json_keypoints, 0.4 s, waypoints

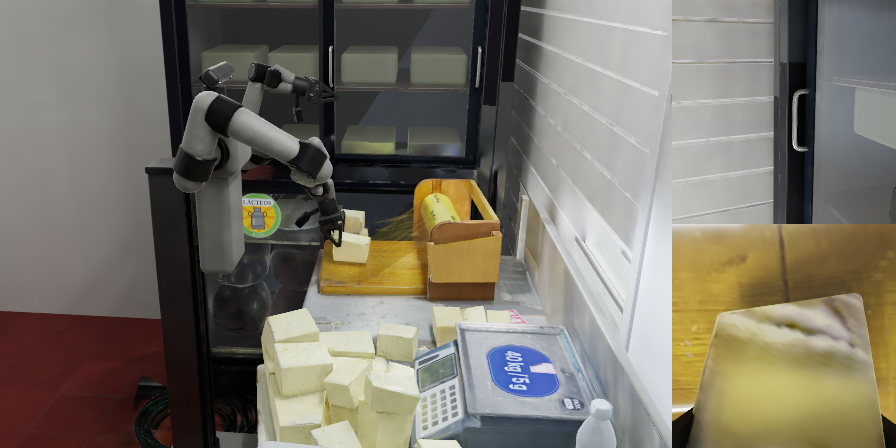R 296 171 102, 30 0 -95, 1 100 1, 59. L 245 435 494, 90 33 -29, -35 94 -1, 89. Camera 498 -1750 857, -10 93 -34, 99 11 0
{"right": {"points": [260.4, 170.8, 216.3, 296.2, 131.5, 101.7, 296.8, 210.8, 102.1]}, "left": {"points": [137.5, 394.8, 528.5, 226.1, 485.8, 493.3, 264.2, 383.6, 494.0]}}

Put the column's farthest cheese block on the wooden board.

{"right": {"points": [258.3, 172.9, 211.6, 294.9, 140.9, 97.3, 295.2, 205.2, 97.5]}, "left": {"points": [136.7, 396.9, 528.3, 225.4, 487.8, 493.3, 263.3, 385.6, 493.7]}}
